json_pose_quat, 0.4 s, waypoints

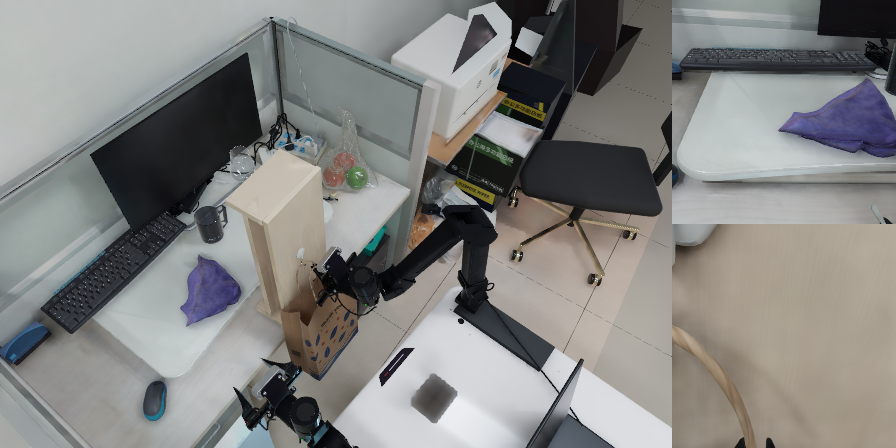R 342 -8 193, 97 11 -19, 13 -99 9, 3. L 244 309 196, 100 3 -6, 4 -100 3, 88. Camera -175 509 1330, 40 -46 -79, -75 -67 1
{"right": {"position": [0.342, -0.008, 0.193], "rotation": [0.006, -0.769, -0.079, -0.635], "gripper": 0.003}, "left": {"position": [0.244, 0.309, 0.196], "rotation": [0.001, -0.727, -0.023, -0.686], "gripper": 0.088}}

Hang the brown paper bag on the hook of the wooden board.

{"right": {"position": [0.344, -0.008, 0.190], "rotation": [0.007, -0.769, -0.087, -0.634], "gripper": 0.000}}
